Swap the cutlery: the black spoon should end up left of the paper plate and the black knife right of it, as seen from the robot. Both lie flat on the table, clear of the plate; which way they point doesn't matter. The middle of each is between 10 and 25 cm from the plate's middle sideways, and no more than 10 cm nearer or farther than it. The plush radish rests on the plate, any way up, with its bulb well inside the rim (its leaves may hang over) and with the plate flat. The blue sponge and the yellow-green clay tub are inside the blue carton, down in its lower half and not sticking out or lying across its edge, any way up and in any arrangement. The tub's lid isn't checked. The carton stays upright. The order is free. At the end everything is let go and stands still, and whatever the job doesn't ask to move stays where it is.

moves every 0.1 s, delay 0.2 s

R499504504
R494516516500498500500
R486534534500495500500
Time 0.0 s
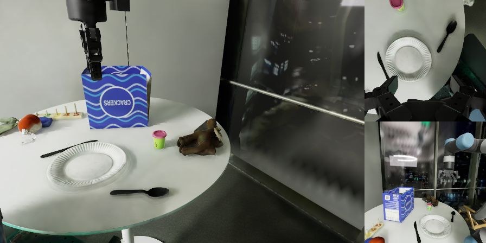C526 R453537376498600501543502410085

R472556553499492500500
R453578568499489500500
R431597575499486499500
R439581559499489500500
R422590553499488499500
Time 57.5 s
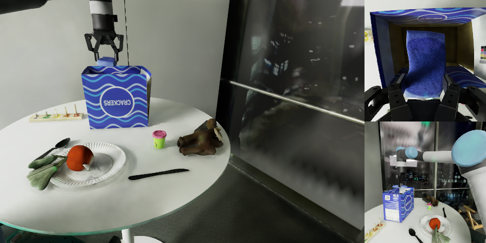C526 R432545466500600500598500518056

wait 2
R500508503
R500531510
R500564517
R499601522500499501490
R497632522
R497612516
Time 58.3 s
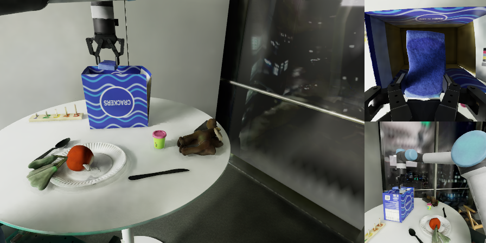C526 R433551468501600500598499517056

R494621509500498500490
R492621501
R490617495
R490599493
R492570493
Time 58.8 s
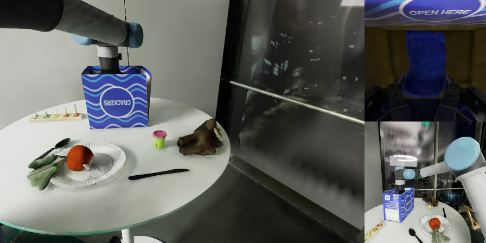C526 R432586472500600501598500519056

R494544495
R496525497
R498514498
R499508499
R499503500
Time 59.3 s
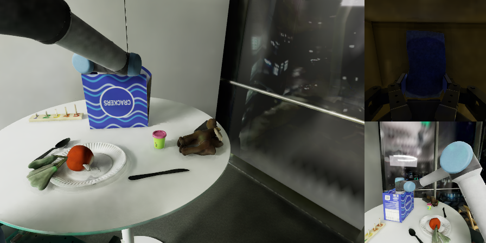C526 R430605470501600501598499519056

hold
R500497501
R501496501
R501496501
R501496501
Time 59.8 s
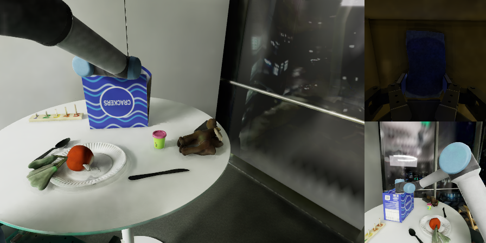C526 R430608470500600500598500519056

R501497500
R501497500
R501498500
R501498500
hold
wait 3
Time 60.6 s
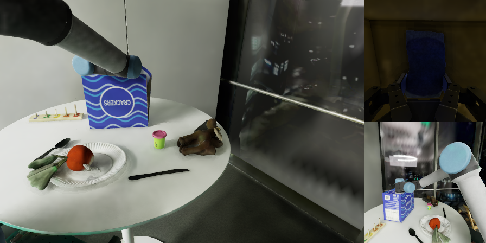C526 R430607470500600500598500519056

hold
hold
R499501500499500500514
R499501500499500500513
R499501500499500500513
